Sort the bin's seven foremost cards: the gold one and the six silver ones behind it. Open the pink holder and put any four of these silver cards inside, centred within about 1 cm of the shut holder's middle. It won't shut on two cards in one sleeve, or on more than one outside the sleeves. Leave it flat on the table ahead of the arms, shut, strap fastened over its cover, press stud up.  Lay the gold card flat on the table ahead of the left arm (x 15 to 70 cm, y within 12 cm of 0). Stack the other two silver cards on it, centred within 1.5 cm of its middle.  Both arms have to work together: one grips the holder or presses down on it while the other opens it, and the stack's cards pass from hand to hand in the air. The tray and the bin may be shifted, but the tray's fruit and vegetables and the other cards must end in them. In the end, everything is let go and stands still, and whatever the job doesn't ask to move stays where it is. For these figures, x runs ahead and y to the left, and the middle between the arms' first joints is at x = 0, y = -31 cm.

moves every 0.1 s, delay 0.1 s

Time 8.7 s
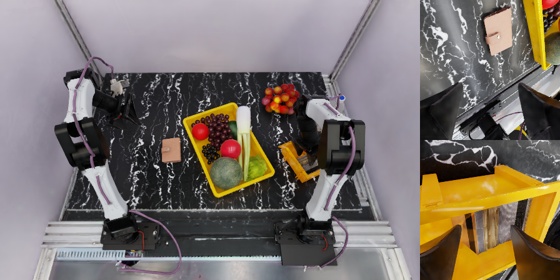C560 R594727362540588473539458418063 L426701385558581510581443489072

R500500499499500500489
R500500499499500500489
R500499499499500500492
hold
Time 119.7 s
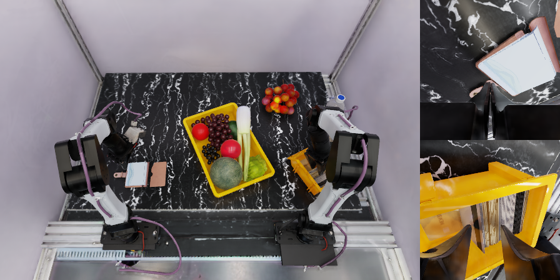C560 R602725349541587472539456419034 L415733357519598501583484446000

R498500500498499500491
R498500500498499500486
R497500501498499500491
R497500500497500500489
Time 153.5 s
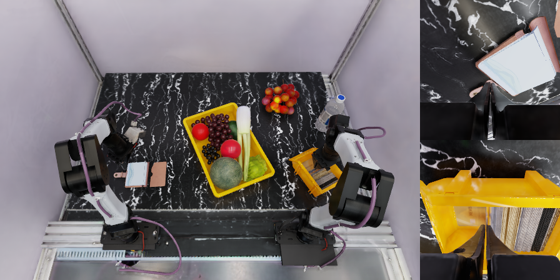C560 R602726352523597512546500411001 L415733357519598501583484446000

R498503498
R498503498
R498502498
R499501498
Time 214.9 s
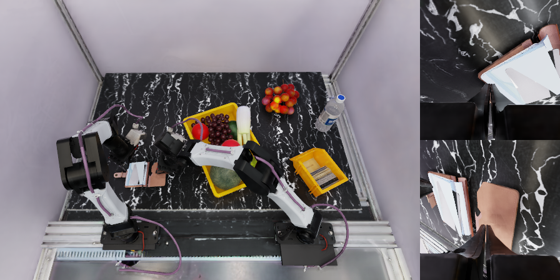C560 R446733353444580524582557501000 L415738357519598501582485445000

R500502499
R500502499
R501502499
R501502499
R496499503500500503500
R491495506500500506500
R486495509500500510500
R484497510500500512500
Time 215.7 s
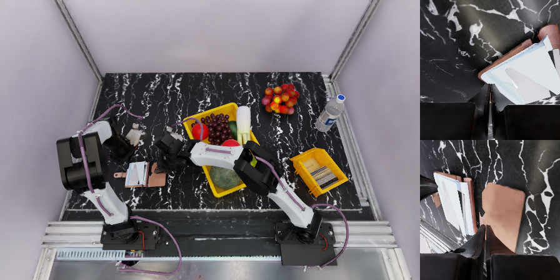C560 R444732353442578524580560501000 L415738357519598501582485445000

R484501511500500514500
R486508512499500513500
R491517512498501511500
R495524510497501508500
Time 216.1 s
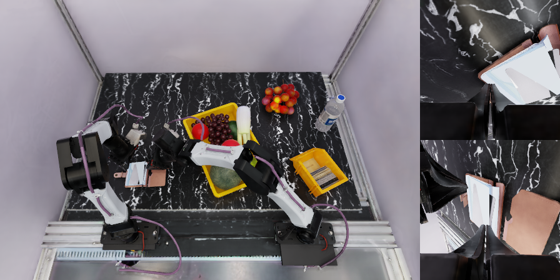C560 R438726355430567525569572504000 L415738357519598501582485445000

R500530506497501503500
R504531503497500500500
R504530502497500498500
R504528503497500497500
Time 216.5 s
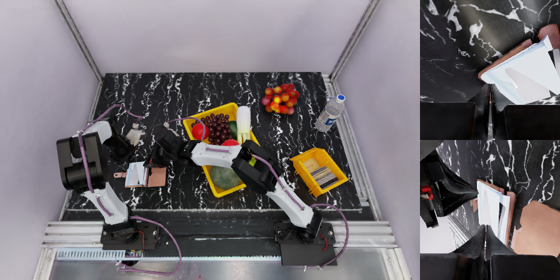C560 R435725357425561525563577503000 L415738357519598501582485445000

R503530503497501496500
R502529504497501496500
R500526505498501497500
R497521506
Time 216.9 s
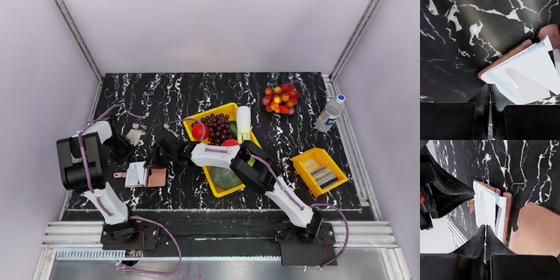C560 R435728357425561524564577503000 L415738357519598501582485445000

R496518506
R496518505
R497520504498501498500
R498522503498501497500
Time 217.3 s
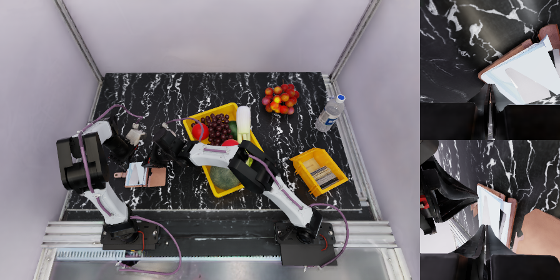C560 R433727358424560525562578503000 L415738357519598501582485445000

R499523502497500497500
R501522502498500496500
R502522501498500496500
R503522500498500496500
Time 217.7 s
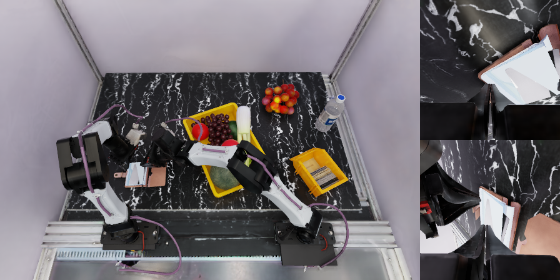C560 R431727359423559525562579503000 L415738357519598501582485445000

R504523500498500496500
R504523500497500496500
R504521500498500496500
R503514500498500497500
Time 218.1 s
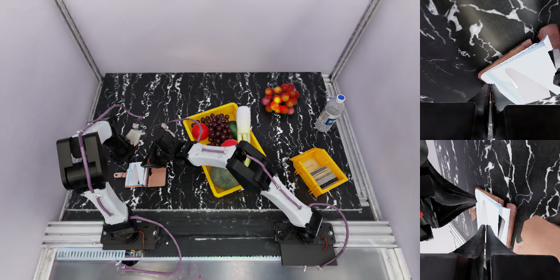C560 R432731359424561524563578502000 L415738357519598501582485445000

R502505501
hold
hold
hold
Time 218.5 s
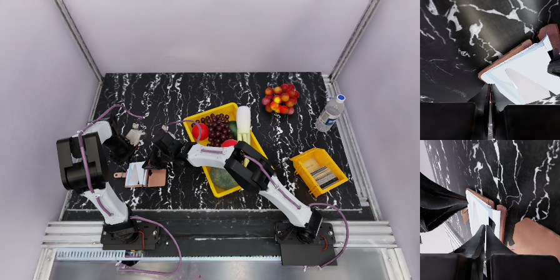C560 R432733358425562523564577501000 L415738357519598501582485445000

R501500502
hold
hold
hold
hold
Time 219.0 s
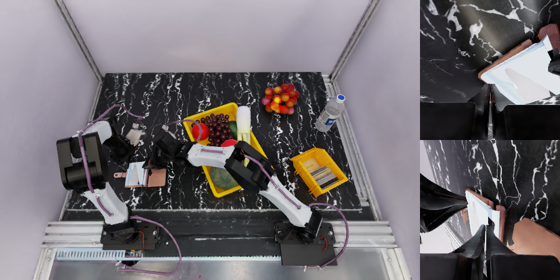C560 R432733359426563523565576501000 L415738357519598501582485445000

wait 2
R504500499
R509499498
R512500497
R516500496
R516502495
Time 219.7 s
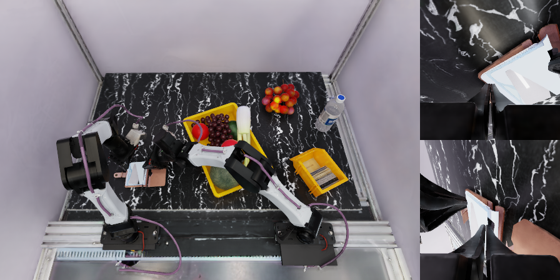C560 R433733359424561523563577501000 L415738357519598501582485445000

R515504495
R509498497
R505491498
R503491498
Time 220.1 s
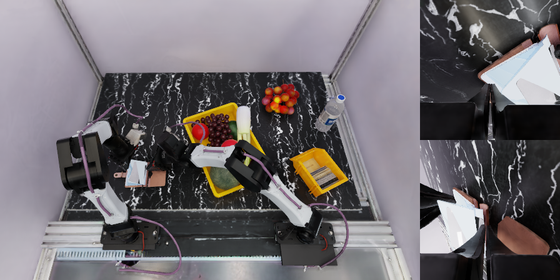C560 R436737358426563522565576500000 L415738357519598501582485445000

R501491499
R499491499
R497491500
R495491500
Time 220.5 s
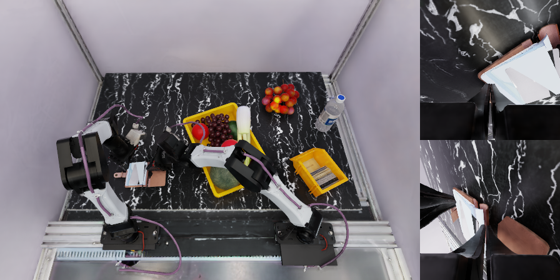C560 R436737358426563522565576500000 L415738357519598501582485445000

R494491500
R493492501
R493496500
R493499500
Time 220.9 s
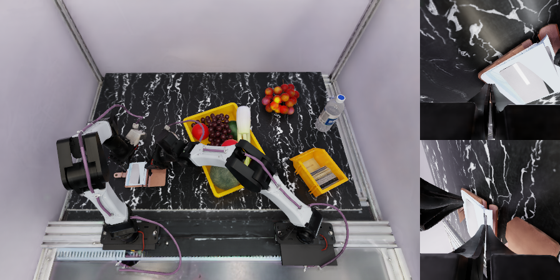C560 R434734359425562522564577500000 L415738357519598501582485445000

R494502499
R496503498
R498503497
R498502497
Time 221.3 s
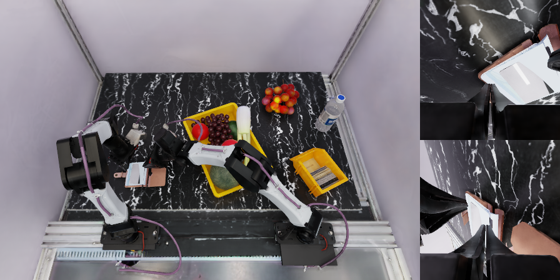C560 R432733360425562522564577500000 L415738357519598501582485445000

R498501496
R498501497
R498501497
R499501498
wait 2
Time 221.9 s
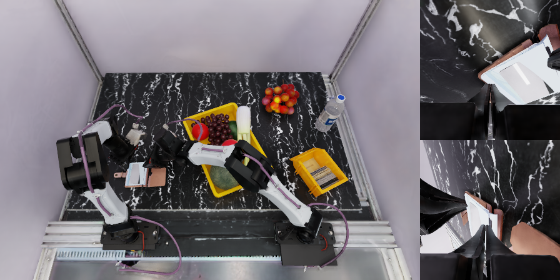C560 R433733360425562522564577500000 L415738357519598501582485445000

hold
hold
R499501498
R499500498
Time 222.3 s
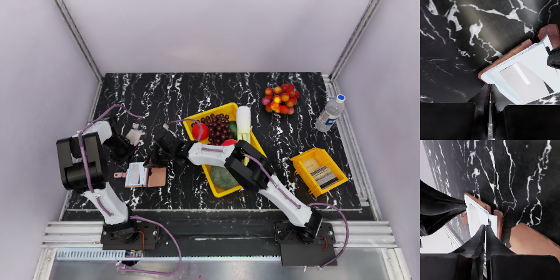C560 R433734360426562523564577500000 L415738357519598501582485445000

hold
hold
hold
hold
